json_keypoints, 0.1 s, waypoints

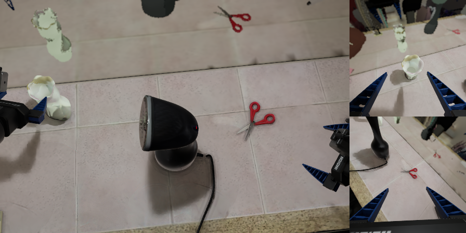R 327 -379 210, 53 41 -74, 77 -61 21, 101. L 530 320 219, 75 -20 -62, -27 -96 -1, 101. Camera 144 -16 983, 36 -4 -93, -11 -99 0
{"right": {"points": [263.2, -428.1, 299.3, 280.3, -342.1, 197.4, 373.2, -415.4, 223.1]}, "left": {"points": [439.1, 343.9, 293.5, 513.4, 261.3, 218.0, 545.8, 377.8, 219.2]}}

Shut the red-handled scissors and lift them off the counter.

{"right": {"points": [290.3, -419.6, 293.7, 297.9, -340.0, 185.7, 397.6, -402.0, 214.8]}}
